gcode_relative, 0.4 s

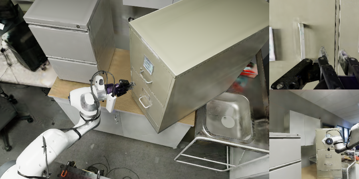R 642 -252 493, 61 -75 -25, -16 20 -97, 28. Camera 96 -424 1420, 49 14 -86, 28 -96 0

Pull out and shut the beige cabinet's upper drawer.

G91 G1 X10.3 Y-10.7 Z26.0 A-2.5 B-2.3 C0.2 S38.4
